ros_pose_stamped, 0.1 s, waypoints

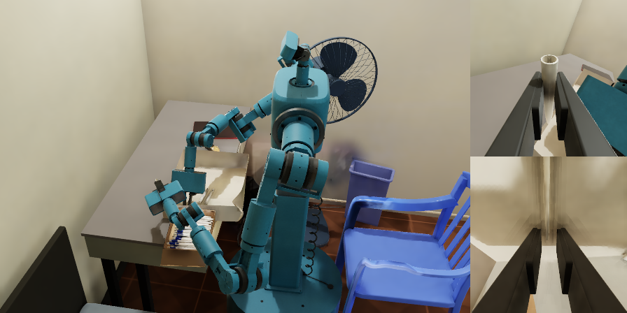R 440 52 15, 2 44 -90, -100 6 0, 14. L 530 114 176, 49 -86 -14, -82 -51 27, 9. Camera 36 1492 1290, 11 -82 -56, -99 -13 0
right_pose: {position: {x: 0.4397, y: 0.0520, z: 0.0152}, orientation: {x: -0.668, y: 0.710, z: 0.154, w: 0.163}}
right_gripper: {position: 0.0137}
left_pose: {position: {x: 0.5305, y: 0.1141, z: 0.1761}, orientation: {x: 0.698, y: -0.286, z: 0.515, w: 0.407}}
left_gripper: {position: 0.0089}

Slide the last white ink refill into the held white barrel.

right_pose: {position: {x: 0.4390, y: 0.0524, z: 0.0159}, orientation: {x: -0.670, y: 0.708, z: 0.153, w: 0.161}}
right_gripper: {position: 0.0000}
left_pose: {position: {x: 0.5305, y: 0.1144, z: 0.1768}, orientation: {x: 0.697, y: -0.284, z: 0.516, w: 0.409}}
left_gripper: {position: 0.0000}
